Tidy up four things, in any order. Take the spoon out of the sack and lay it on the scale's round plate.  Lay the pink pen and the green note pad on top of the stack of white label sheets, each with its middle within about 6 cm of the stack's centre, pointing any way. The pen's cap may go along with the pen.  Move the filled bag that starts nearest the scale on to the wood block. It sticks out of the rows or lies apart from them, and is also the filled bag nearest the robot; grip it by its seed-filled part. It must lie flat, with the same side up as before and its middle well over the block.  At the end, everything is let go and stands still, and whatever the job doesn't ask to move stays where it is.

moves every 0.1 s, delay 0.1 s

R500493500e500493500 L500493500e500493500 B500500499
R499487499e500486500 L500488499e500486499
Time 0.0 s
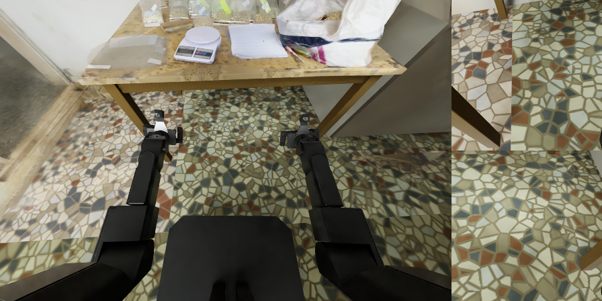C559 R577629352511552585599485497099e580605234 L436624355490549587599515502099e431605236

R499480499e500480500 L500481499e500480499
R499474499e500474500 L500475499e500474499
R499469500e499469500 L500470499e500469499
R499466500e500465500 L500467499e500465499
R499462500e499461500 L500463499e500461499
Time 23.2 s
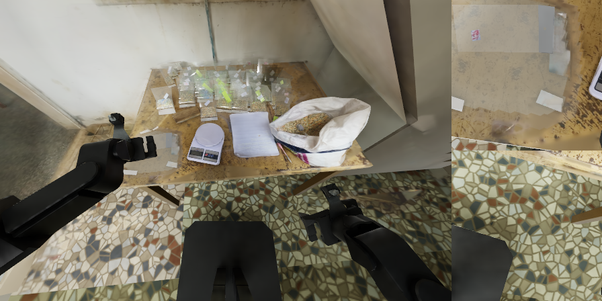C559 R568617268498586551595485528099e631563204 L425608317487582556598501521099e380568240

B520503499
B520503498
B520503499
B520503499
B520503499
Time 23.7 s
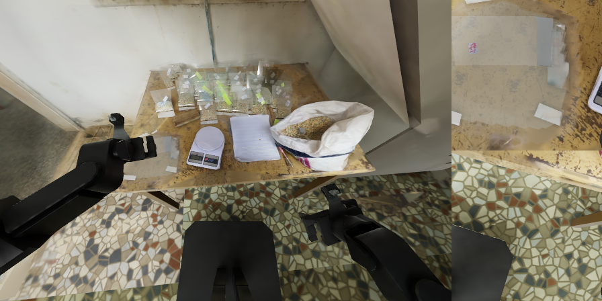C559 R568617268498586551595485528099e631563204 L425608317487582556598501521099e380568240

B520503499
B520503499
B520504499
B521504498
B521503498
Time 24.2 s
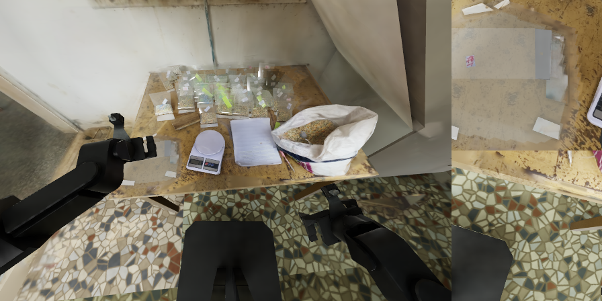C559 R568617268498586551595485528099e631563204 L425608317487582556598501521099e380568240

B521503499
B520503499
B520503499
B520503499
B520503499
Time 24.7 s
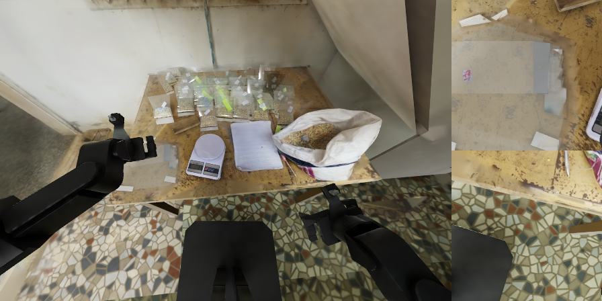C559 R568617268498586551595485528099e631563204 L425608317487582556598501521099e380568240

B520503499
B520503499
B520503499
B520503498
B520503498
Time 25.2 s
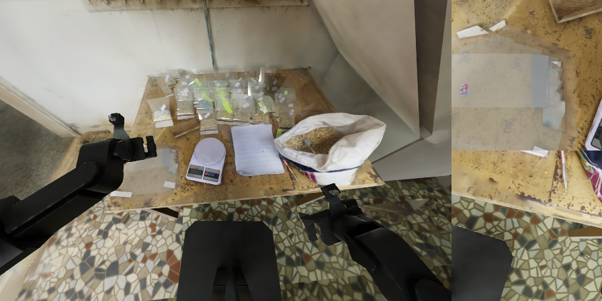C559 R568617268498586551595485528099e631563204 L425608317487582556598501521099e380568240

B520503499
B520503499
B520503499
B520503499
B520503499
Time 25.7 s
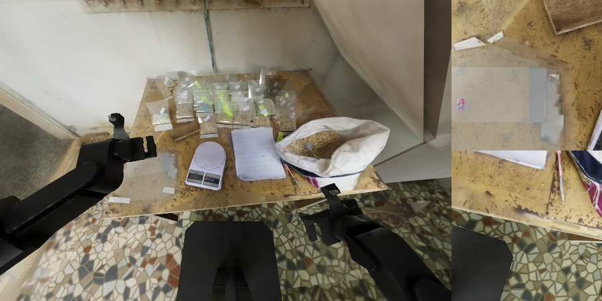C559 R568617268498586551595485528099e631563204 L425608317487582556598501521099e380568240

B520503499
B520503499
B520503499
B520503498
B520503498
